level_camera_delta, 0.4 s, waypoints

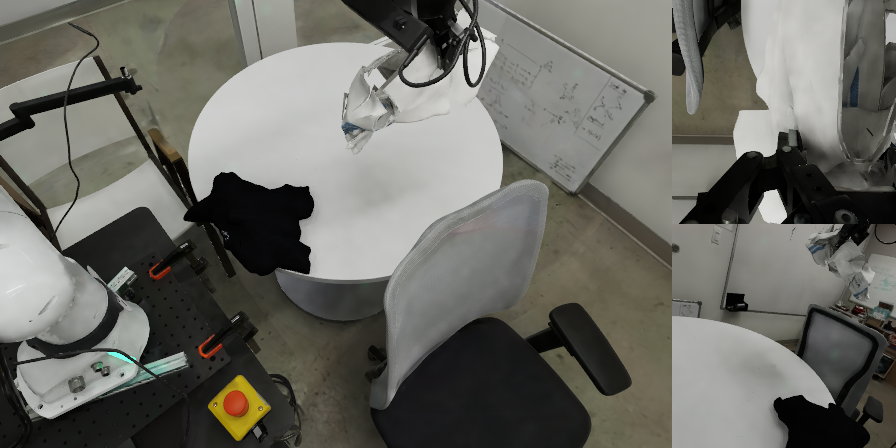R 154 442 591, 24 95 19, -59 -2 80, 44. Camera 937, 0 85 53, 100 0 0

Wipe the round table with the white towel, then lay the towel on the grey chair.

R524436363502511491463
